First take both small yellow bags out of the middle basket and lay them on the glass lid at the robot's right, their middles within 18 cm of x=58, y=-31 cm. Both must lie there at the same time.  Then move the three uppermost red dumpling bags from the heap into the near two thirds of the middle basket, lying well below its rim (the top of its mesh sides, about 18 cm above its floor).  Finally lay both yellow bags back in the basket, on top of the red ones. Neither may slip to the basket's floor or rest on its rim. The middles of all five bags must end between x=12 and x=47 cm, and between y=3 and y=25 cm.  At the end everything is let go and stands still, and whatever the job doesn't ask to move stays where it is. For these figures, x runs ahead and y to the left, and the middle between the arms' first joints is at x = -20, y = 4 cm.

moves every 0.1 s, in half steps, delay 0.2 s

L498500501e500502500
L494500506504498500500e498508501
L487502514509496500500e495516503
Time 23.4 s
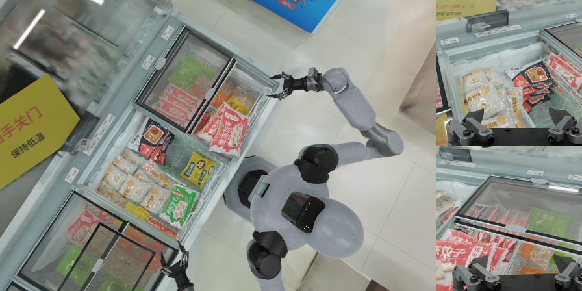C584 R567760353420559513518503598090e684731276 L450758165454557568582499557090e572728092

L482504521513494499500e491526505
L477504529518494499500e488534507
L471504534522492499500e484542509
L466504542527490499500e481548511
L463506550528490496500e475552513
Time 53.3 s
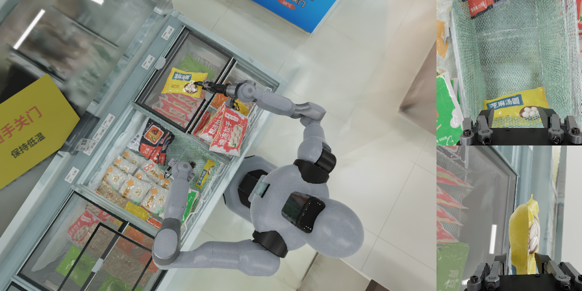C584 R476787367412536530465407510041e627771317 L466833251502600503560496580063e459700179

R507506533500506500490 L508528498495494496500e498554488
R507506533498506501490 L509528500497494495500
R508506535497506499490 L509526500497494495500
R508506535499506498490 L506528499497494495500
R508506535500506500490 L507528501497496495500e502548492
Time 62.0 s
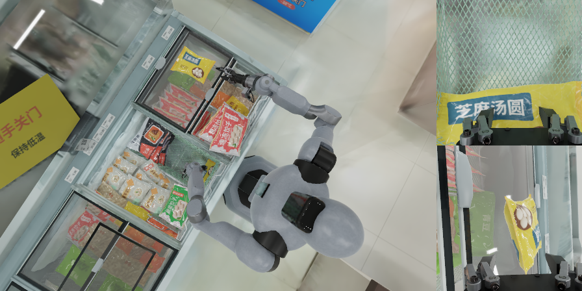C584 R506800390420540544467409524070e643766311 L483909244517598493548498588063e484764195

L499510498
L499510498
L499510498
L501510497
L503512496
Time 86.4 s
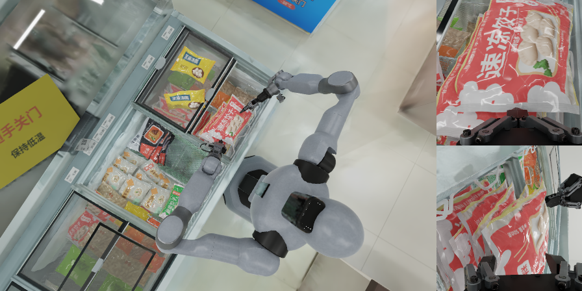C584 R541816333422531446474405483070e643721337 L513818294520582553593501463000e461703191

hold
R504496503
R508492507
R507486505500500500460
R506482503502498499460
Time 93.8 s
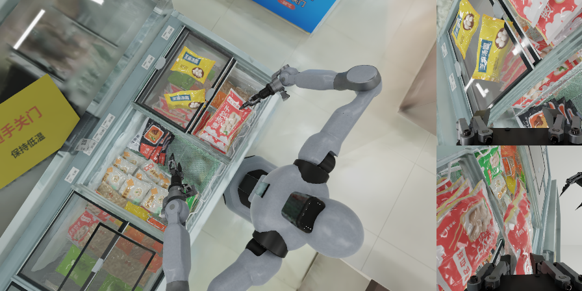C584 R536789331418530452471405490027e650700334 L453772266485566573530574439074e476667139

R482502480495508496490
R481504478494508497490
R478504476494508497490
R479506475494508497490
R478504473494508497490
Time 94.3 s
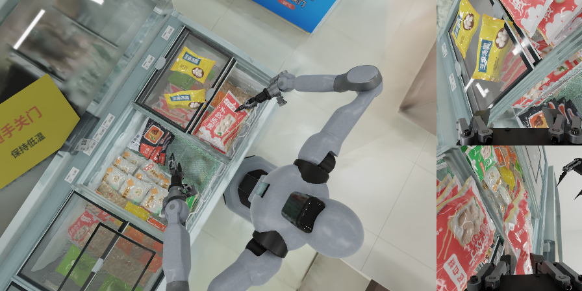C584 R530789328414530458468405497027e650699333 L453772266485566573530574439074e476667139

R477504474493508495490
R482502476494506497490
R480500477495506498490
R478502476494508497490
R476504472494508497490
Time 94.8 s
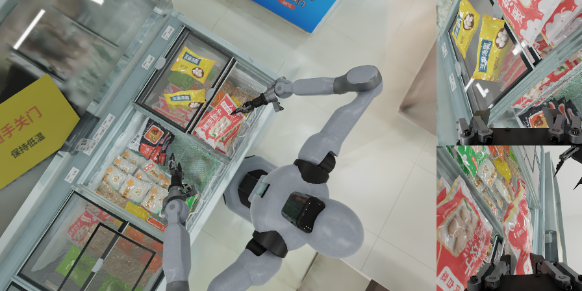C584 R525789324412531464465406504027e650699334 L453772266485566573530574439074e476667139

R476502472495508498490
R475502475494508497490
R476502472494508497490
R479500475495506498490
R479498475495506498490
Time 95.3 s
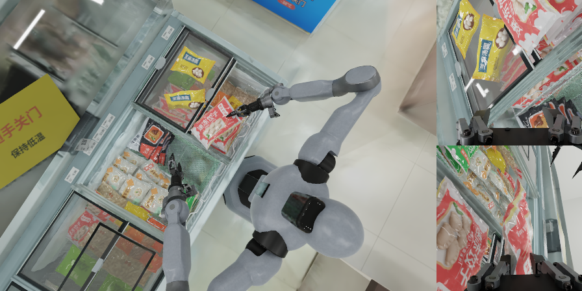C584 R519790320410532471463408512027e649701334 L453772266485566573530574439074e476667139

R477500479495508498490
R474498473495508498490
R473498472494508497490
R473496472494508497490
R473496472495506498490
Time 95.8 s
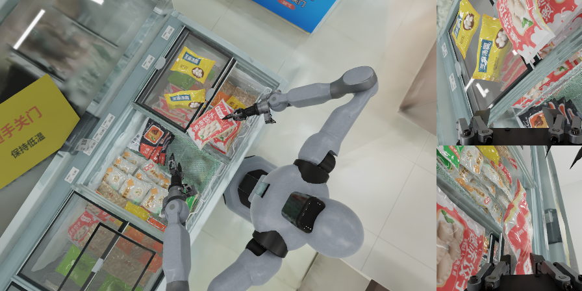C584 R513790317408533478462409520027e648704335 L453772266485566573530574439074e476667139

R478498476496504500490
R479498478495506498490
R477498479494508497490
R473494472495506498490
R472494470495506498490
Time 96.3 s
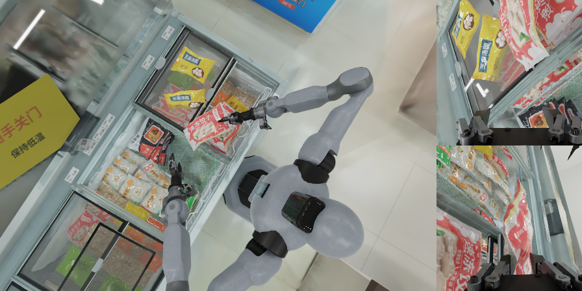C584 R507790313408535484462412527027e647708336 L453772266485566573530574439074e476667139

R473496472495508498490
R473496472495508498490
R478496476496504500490e497538499
R478494476496504500490e498540496
R477498479495508498490
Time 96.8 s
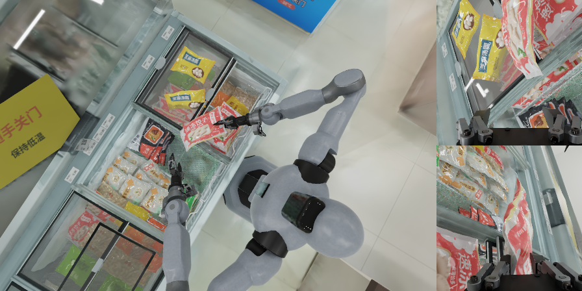C584 R501790309407537491462414535027e645715337 L453772266485566573530574439074e476667139

R476496472494508497490
R475494471495508498490
R471492472496508500490
R471494472493508499490
R478492476496504500490
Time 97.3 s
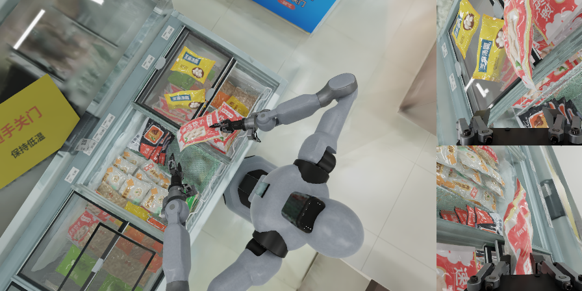C584 R496791306408539497463417541027e643724336 L453772266485566573530574439074e476667139

R476490477496504500490
R474494478496508500490
R472492474496508500490
R473492472495506498490
R473492472495506498490
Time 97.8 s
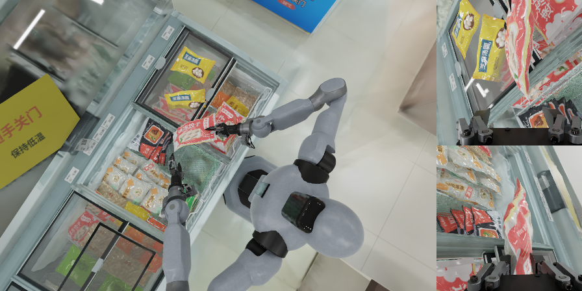C584 R490791302409541504466420549027e638736336 L453772266485566573530574439074e476667139

R471492472495508498490
R478492476496506500490e476550486
R478492476496504500490e477548483
R475490479496506500490
R471490477496508500490
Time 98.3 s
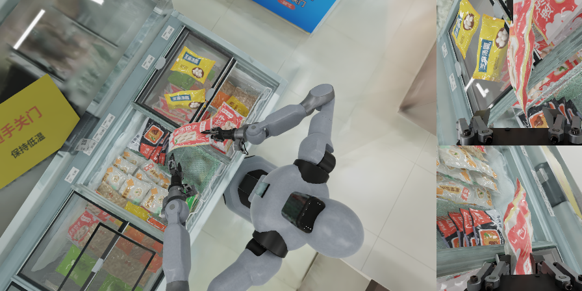C584 R484791298410544508468423555027e632747334 L453772266485566573530574439074e476667139

R471490480495504503490
R482492487500504500490
R484492488501508497490e517686294
R462474473503508496490e477728234
R450460475495516496490e432712222
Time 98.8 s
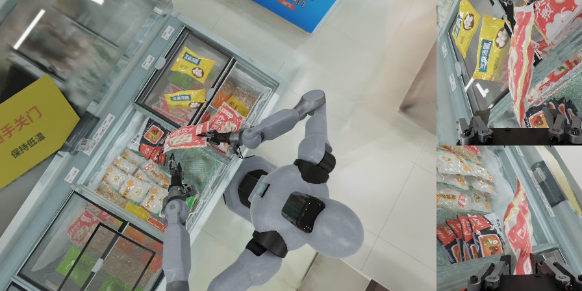C584 R478790293411544509469425559027e625760326 L453772266485566573530574439074e476667139

R463468504494520494490e427636292
R473478506494516494490e435572369
R487486498496506500490
R496492497
R499496498
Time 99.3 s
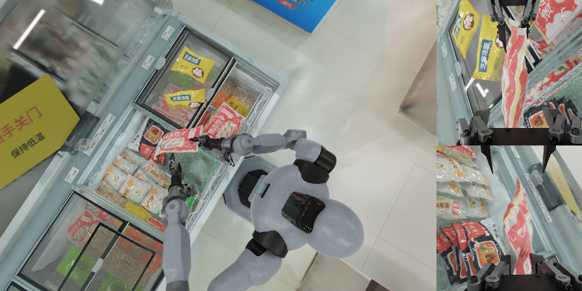C584 R469783288412546514471427561027e614790289 L453772266485566573530574439074e476667139

R500496496
R500496496
R500496496
R500496496
hold
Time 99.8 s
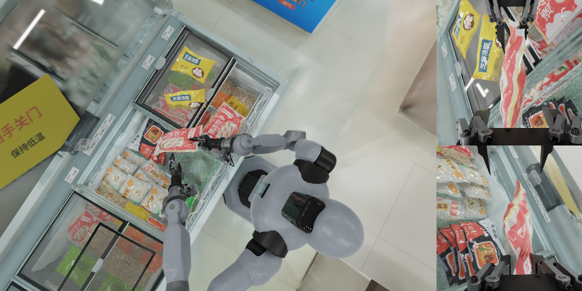C584 R469783288412546514472427562027e614791288 L453772266485566573530574439074e476667139

hold
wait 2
L499508510
L497514520
Re496512459 L499520523498500501500
Re493516447 L499520523
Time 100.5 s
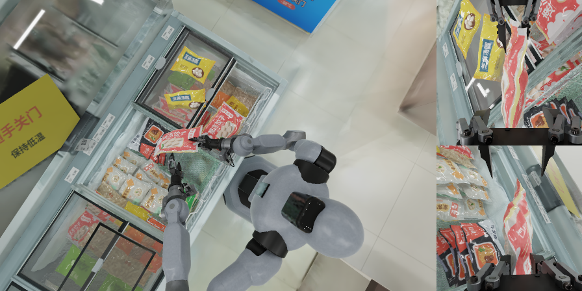C584 R469782287412546514472427562027e614791287 L453772267485566574529574440074e475667141

L499520523498502501500
R501502506 L497522524
Re494510455 L497522524498500501500
Re491512446 L498520522
R502504499 L500520521
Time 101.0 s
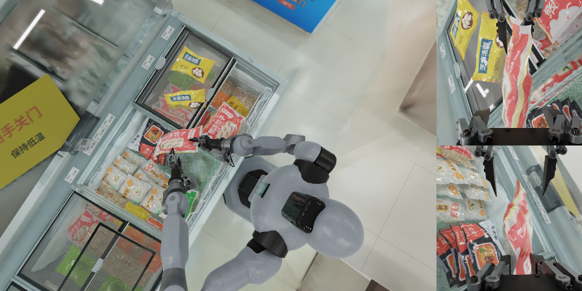C584 R469782287412546514472427562027e613792282 L452776273485566573528574439074e472668148

R501504502 L497522520
L497524520
Re494506469 L495524521
Re494506469 L496524523
L498524522
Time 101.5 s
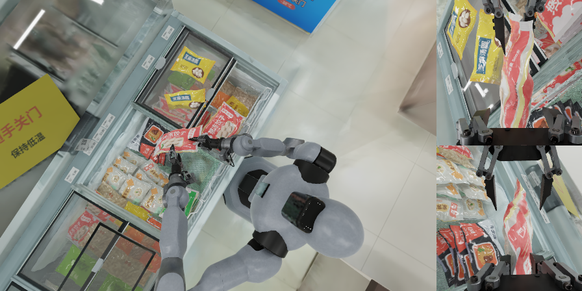C584 R469782288412545514472426562027e613793277 L451781279485567573528574438074e469671156

L498522522
L497518515
L499510507498500501460
L501504502498500501460
L503502501500502500460
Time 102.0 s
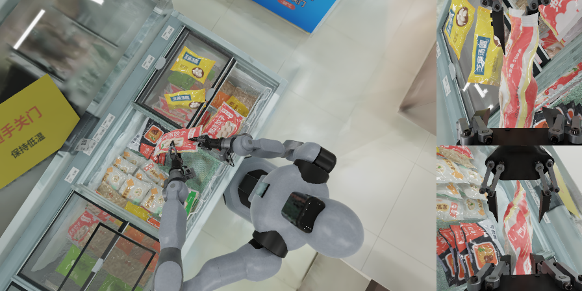C584 R469782288412546514472427562027e612794274 L450786283485567573528574438069e466673162

L502504499500500500460
L502504499500500500467
L500502500500500500474
L500502500500500500474
L500502500500500500474
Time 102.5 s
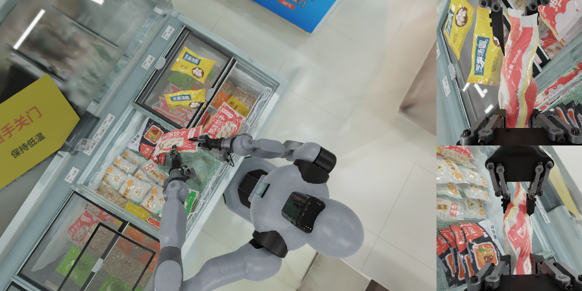C584 R469782287412546514472427562027e612794273 L450786284485567573528574438027e466673163

R499500498500500500540
R499500498500500500540
R502502499500498500538
R502506499501498497519 L500492504
R503508501501500497506 L500492504
R500504500 L500492504
R502504499 L500492504
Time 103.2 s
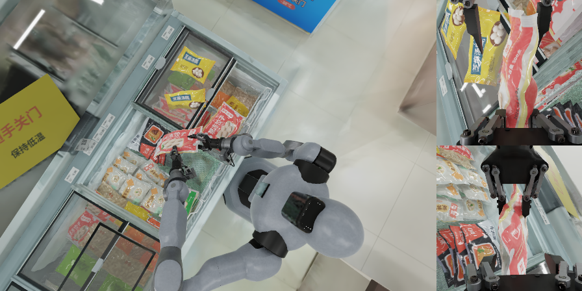C584 R469782287412545514472426561069e612794273 L451787283485568572528573438027e466674163

R502504499 L499494503
hold
R505500497
R510496497
R519490497
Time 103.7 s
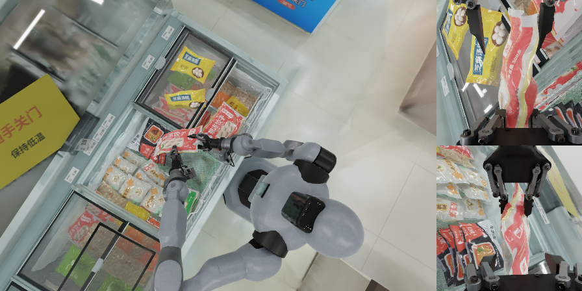C584 R469782287412545514472426561069e612794273 L450787283485567573528573438027e466674163

R526486497e517500486 L500502500
R527484499e518500483 L501502497498502501490
R526482497 L501502497
R526482497 L500504496
R527484499 L500506496
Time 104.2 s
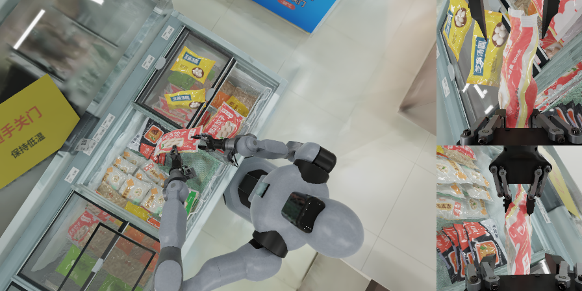C584 R474780286412546514471426561069e616794272 L451786283485567573527574438027e466673163

R527482499 L499506494
R521486500e514500483 L499506494
R521490505e517498481 L501514486496510502490
R522494506501498502500 L502520478494516506490
R524494507 L493526470493516508490
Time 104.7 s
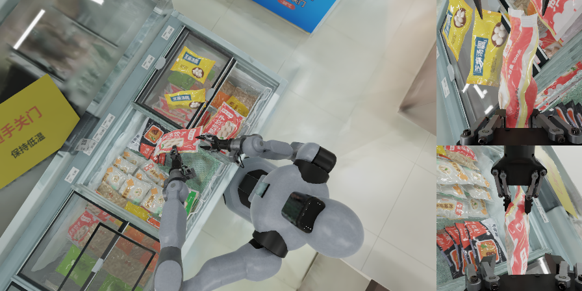C584 R480777286412546514471426561069e620793270 L451786283486567573525574437027e466673163

R524494510503496501500 L494524472493516508490
R521496514504494503500 L494524472493514508490
R522502520506494503500 L494522473495516507490
R523508521506494503500 L495522475495516507490
R521508522505494502500 L493522474493514508490
